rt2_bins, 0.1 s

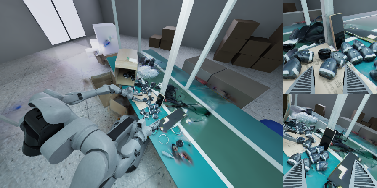R 356 -255 186, 92 1 -40, 14 -94 31, 119. L 599 -21 66, 47 -76 -46, -87 -49 -7, 76. Camera -2 -358 871, 59 33 -73, 50 -87 1

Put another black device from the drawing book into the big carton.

0 128 128 128 128 128 128 3 129 126 126 128 128 128 89
